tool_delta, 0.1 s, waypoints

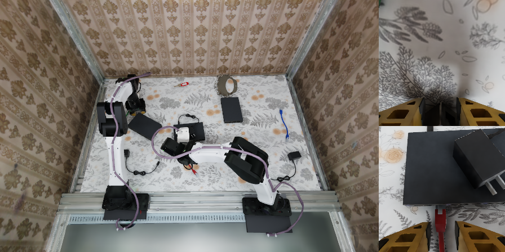R -55 927 437, -5 74 67, 100 0 8, 24. L -308 960 647, 0 100 0, 97 0 25, 29. Camera 975, -2 86 50, 100 3 0

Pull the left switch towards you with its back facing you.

R501500500500500500501 L454478480497491474501
